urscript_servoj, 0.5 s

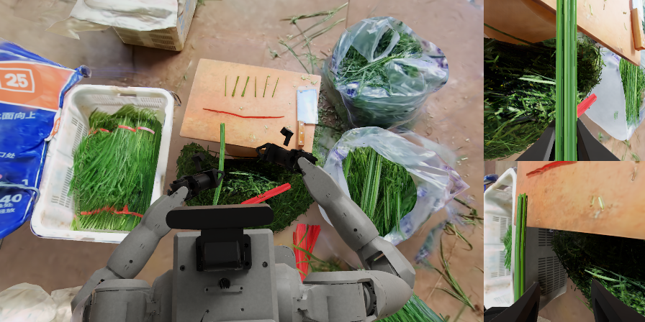R joints -2 -41 27 108 -104 -33 -27, 515 -131 109, 49 61 -63, -6 -69 -72, 44. L joints -6 32 -30 -112 87 34 -28, 441 32 70, 44 -62 -65, -7 -75 66, 17. Camera 40 -33 1367, 33 -1 -94, -5 -100 0
servoj([-0.0304, -0.7165, 0.4662, 1.8827, -1.8219, -0.5799, -0.4776]) # right
rq_move(132) # right
servoj([-0.1008, 0.5666, -0.5248, -1.9591, 1.5167, 0.6008, -0.4854]) # left
rq_move(208) # left

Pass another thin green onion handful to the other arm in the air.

servoj([0.0127, -0.8093, 0.4097, 1.8816, -1.8533, -0.6014, -0.4694]) # right
rq_move(129) # right
servoj([-0.1005, 0.7102, -0.4598, -1.9724, 1.5464, 0.6383, -0.4818]) # left
rq_move(222) # left
